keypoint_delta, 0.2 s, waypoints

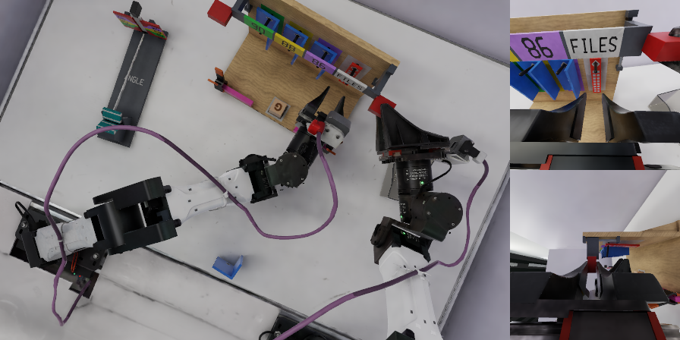R 231 652 123, -8 0 100, -1 100 0, 17. L 155 738 171, 52 -6 85, 86 4 -51, 34. Camera 865, 0 100 3, 100 0 0

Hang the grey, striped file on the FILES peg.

R500500500500495500500504500 L460468460509540489505539498
